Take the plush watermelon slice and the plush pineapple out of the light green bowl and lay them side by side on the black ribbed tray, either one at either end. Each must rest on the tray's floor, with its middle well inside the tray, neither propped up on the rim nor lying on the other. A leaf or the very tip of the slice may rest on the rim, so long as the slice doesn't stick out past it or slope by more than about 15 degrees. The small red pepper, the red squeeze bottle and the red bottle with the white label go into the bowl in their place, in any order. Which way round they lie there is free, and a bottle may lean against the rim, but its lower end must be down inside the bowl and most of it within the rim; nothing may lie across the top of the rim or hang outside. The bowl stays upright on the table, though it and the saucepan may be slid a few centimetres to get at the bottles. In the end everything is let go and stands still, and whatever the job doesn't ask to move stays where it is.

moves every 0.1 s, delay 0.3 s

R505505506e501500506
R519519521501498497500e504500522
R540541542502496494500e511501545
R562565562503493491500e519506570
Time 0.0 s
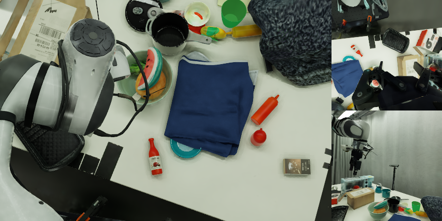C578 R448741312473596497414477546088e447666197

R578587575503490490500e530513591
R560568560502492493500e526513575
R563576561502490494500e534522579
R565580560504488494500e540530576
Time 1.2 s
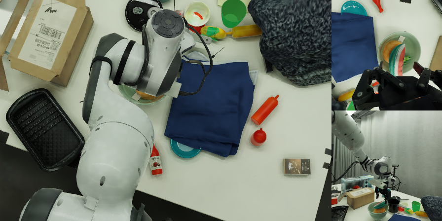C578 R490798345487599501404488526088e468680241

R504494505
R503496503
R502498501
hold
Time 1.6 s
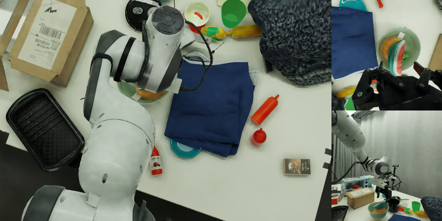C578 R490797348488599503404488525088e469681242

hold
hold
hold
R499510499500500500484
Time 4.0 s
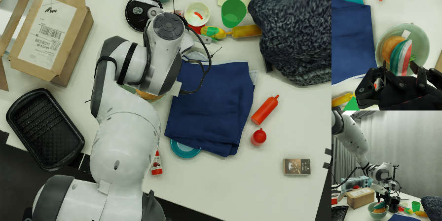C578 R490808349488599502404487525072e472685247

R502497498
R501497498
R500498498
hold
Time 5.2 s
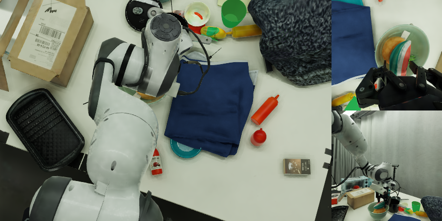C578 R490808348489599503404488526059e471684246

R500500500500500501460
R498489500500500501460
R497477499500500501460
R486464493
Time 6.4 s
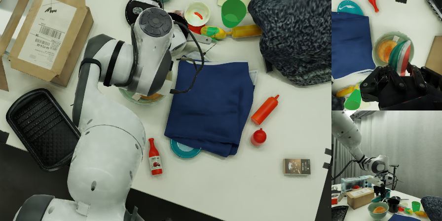C578 R485795345489599503404489525044e466678239

R498498502
R499498501
R501498501
R501498501
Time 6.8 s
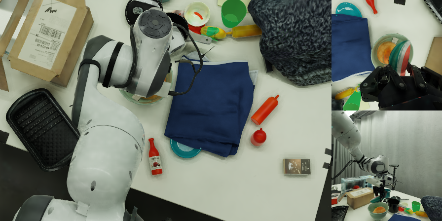C578 R484796345488599502404488526044e466678239

R502499501
hold
hold
hold
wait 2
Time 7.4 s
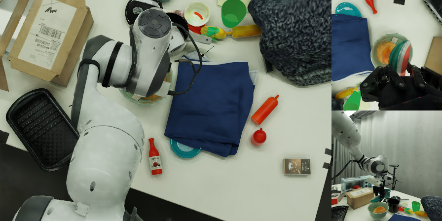C578 R484795345488599503404488526044e466678239

hold
R488502492500499499490
R477504484500498499490
R466506476500497498490
R460506470501496497490
R459506468502496496490
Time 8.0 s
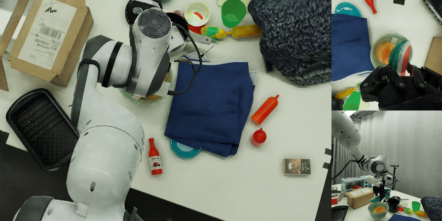C578 R482795345488599502404488526044e466678238

R471504475502498497490
R472504475503498497490
R471504475503498497490
R465506472503497496490
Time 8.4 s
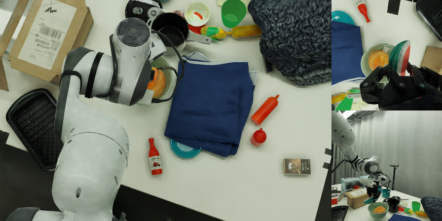C578 R470797337489599500403489521044e461675234

R472504478503498497490
R470504477503498497490
R470504476503498497490
R465505473503497497490
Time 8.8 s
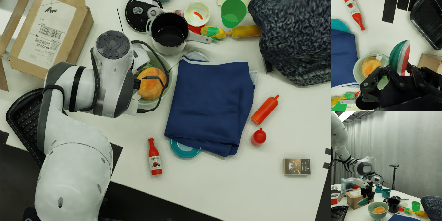C578 R462799331490599499402490518044e458673230

R473504479503498497490
R471503478503498497490
R470503477503498497490
R465505474504497497490
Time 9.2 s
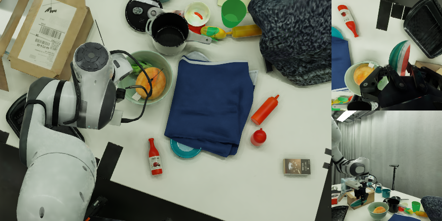C578 R451800324492600499401492515044e453670226

R473503480504498498490
R471504478504498498490
R470503477503498498490
R465505474503498497490
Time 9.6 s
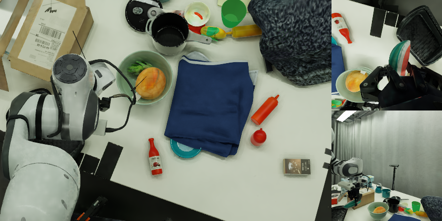C578 R443802318493600498401494512044e450669222

R473503481503498498490
R472505480504498498490
R471507479504498498490
R466510476504497498490
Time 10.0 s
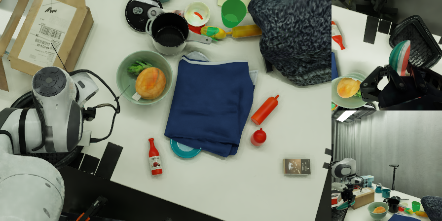C578 R433803311495600498401495509044e446668218

R473508481504498498490
R477517484503497498490
R482526488503496498490
R484533490503495497490
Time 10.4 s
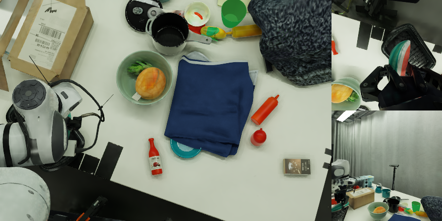C578 R425806305497600498400497506044e444668216

R487528494503496498490
R490529497502497500490
R493527501502498501490
R495527503
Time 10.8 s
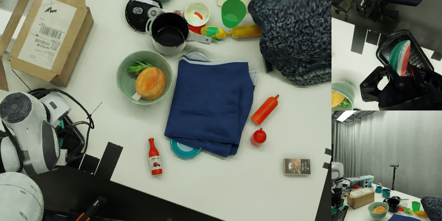C578 R420812300500600499400500503043e444668218

R496526503
R497523504
R497520504
R497517504
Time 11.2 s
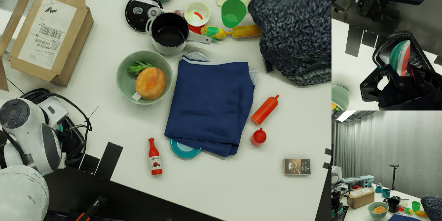C578 R419819299500600499400500502043e445670224

R496515504502498500490
R495515505
R494514505
R494511505
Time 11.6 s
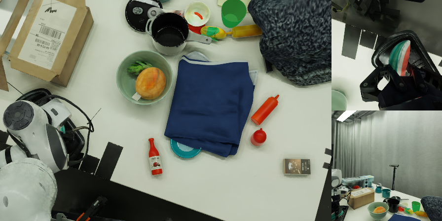C578 R420823299500600498400500502043e447672229

R494508506
R494506507
R494505507
R494504506
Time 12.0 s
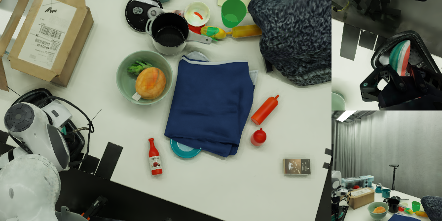C578 R420825299501600498400501501043e448672231

R494504506
R495504504
R497503503
R498502502
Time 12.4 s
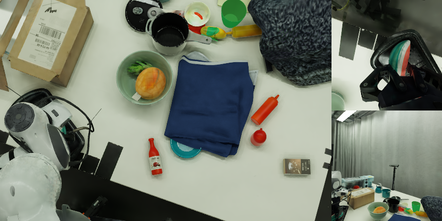C578 R419826299501600499400501501043e448673232

hold
hold
hold
hold
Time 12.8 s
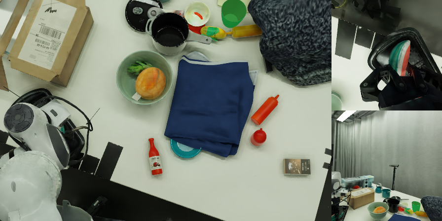C578 R418827300500600500400500500043e448673233

hold
R501499499500500500526
R501499499500500500526
R501499499500500500526
R501499499500500500518
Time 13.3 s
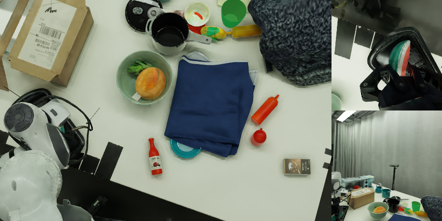C578 R418827301500600500400500500043e448674234

R501486499500500500509
R501473499
R503452500
R508435499
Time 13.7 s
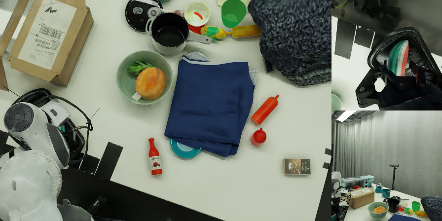C578 R418827301500600500400500500069e447673232

R522439505499501497500
R533450510499504496500
R540464513498506496500
R543480517496507497500
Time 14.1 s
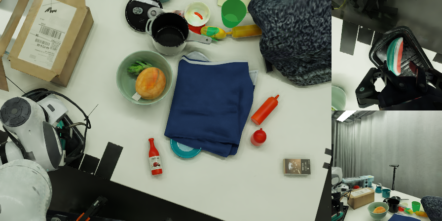C578 R418814303499600501400499502069e445670223

R544489520496508498500
R545495522496507498500
R533499516496505499500
R531502517496506499500
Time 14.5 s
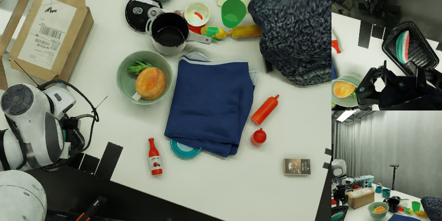C578 R429804308503600501401503511069e444668216

R532502519495507498500
R537502523495508497500
R529502519496506498500
R531502520496507499500
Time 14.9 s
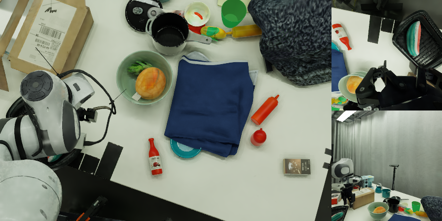C578 R440803314505600500402505517069e447669219

R533502521496508499500
R538501524496509498500
R530502519496507498500
R531502520496507498500
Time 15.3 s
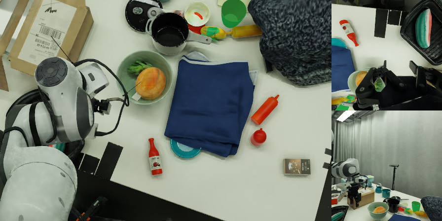C578 R449803320508600499403508524069e451670224

R533502521496508498500
R538501524497509498500
R530502519497507498500
R532503520497507498500
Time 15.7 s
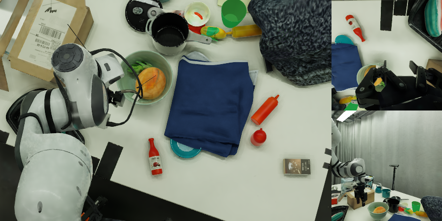C578 R458802325510599497405510530069e454672229

R533503521496508498500
R536502523496508498500
R530502519497507498500
R527502517497506499500
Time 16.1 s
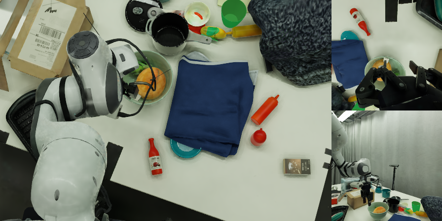C578 R469802332512599496409513538069e458674234

R523503514497505499500
R521502513497505499500
R519502512497504499500
R516502510497504499500
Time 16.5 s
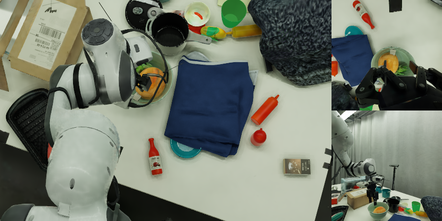C578 R477802338514599495411515544069e461677238

R513502507497503499500
R512502506497503499500
R511502505497503500500
R511501505497502500500
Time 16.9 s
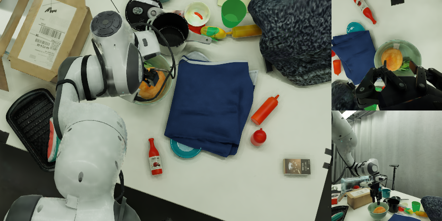C578 R482802341515599494413516547069e463679241

R511501504497502500500
R508502503
R505502501
R503502500
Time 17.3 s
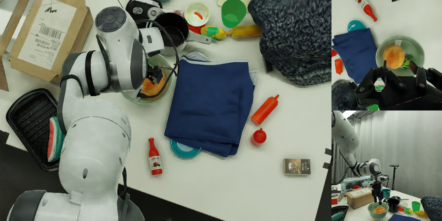C578 R485802343515599493414517549069e464680243

R503502499
R503502498
R502501498
R502501499
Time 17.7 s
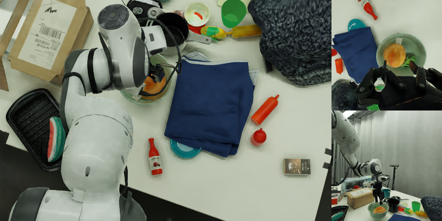C578 R486802344515599493415517549069e465681243

hold
hold
hold
hold
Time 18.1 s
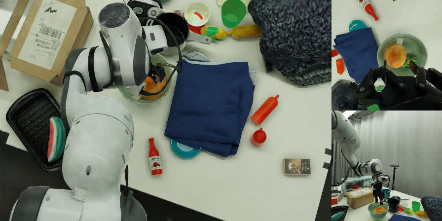C578 R486802343516598491415518549069e465681244

hold
hold
hold
hold
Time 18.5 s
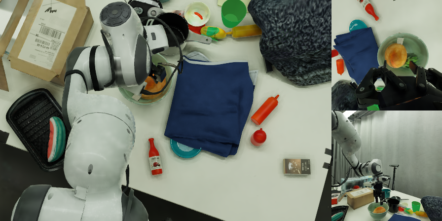C578 R487802343515598490415518550069e465681244

hold
hold
R501513498501498499520
R502525496501495499520
R501526496501495499517
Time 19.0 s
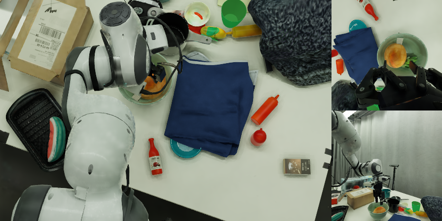C578 R486802343515598491415518549069e466682245

R501530497501497500507
R502528498
R503525499
R504523499
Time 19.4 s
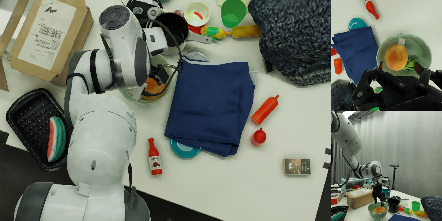C578 R487808342517598490413520546089e467683246

R503519499503500500500
R503516499503500500500
R502514498503500500500
R502513498
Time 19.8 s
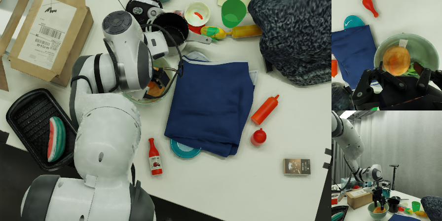C578 R487813342516598489413519545089e468685249

R502513498
R502512498
R502510498
R502507499
